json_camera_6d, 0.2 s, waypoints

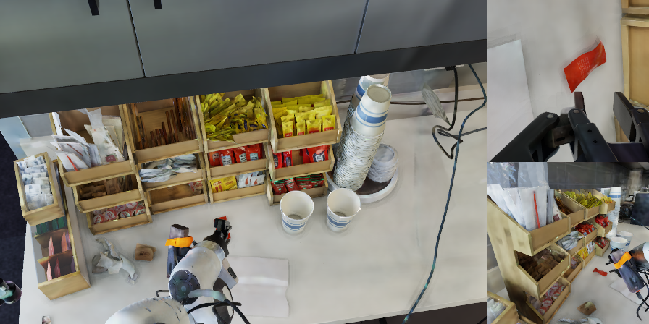R -45 192 1404, 22 -19 96, 10 -97 -21, 34. Camera 1323, 0 -55 -83
{"arm": {"position": [-0.045, 0.192, 1.404], "rotation": [-0.969, -0.147, 0.199, 0.103, -0.971, -0.215], "gripper": 0.034}}

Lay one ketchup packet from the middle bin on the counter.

{"arm": {"position": [-0.058, 0.204, 1.342], "rotation": [-0.972, -0.134, 0.192, 0.095, -0.975, -0.200], "gripper": 0.063}}
